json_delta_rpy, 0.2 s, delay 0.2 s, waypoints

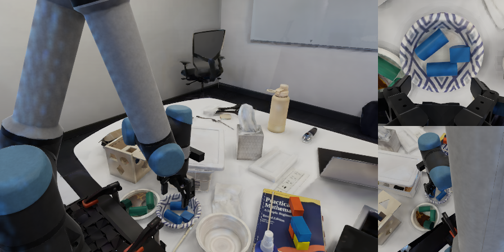R 357 -5 89, -15 -1 -99, 2 -100 1, 85. Camera -28 -458 641, 64 63 -44, 69 -72 -3

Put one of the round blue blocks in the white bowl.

{"arm": {"position": {"x": -0.3, "y": -0.8, "z": -11.7}, "rotation": {"roll": -0.2, "pitch": -0.3, "yaw": 0.0}, "grip": 0.82}}
